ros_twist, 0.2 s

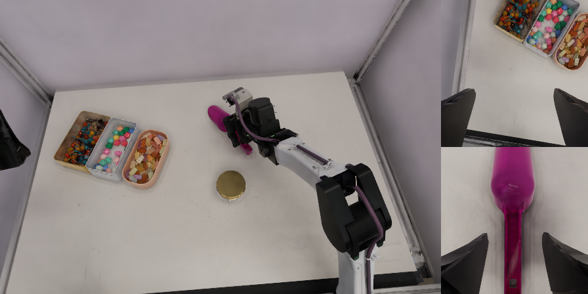R 529 -94 56, 69 41 -59, 51 -86 0, 61. L 331 394 358, 69 12 -72, 18 -98 0, 90. Camera 71 -19 826, 46 -2 -89, -8 -100 -2

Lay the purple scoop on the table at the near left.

right_twist: {linear: {x: -0.027, y: -0.006, z: -0.084}, angular: {x: 0.01, y: -0.01, z: -0.01}}
right_gripper: {position: 0.053}
left_twist: {linear: {x: 0.008, y: -0.003, z: 0.004}, angular: {x: 0.01, y: -0.02, z: -0.03}}
left_gripper: {position: 0.090}
